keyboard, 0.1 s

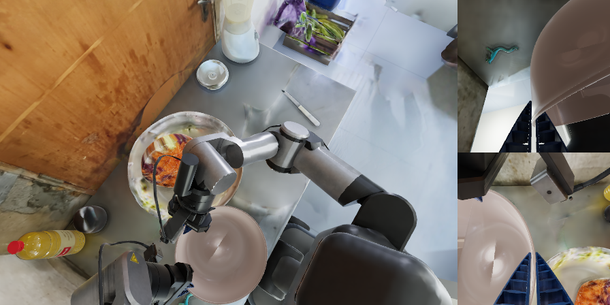R -129 720 -1, -30 81 -50, -86 0 51, 6. L -106 733 -152, 35 92 -20, 70 -12 71, 4. Camera 965, 0 95 31, 100 0 0

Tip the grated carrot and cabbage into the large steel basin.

R> d3 f26 s6 k1 q1 l3 x6 L> d6 f21 s6 k1 q1 l2 x4
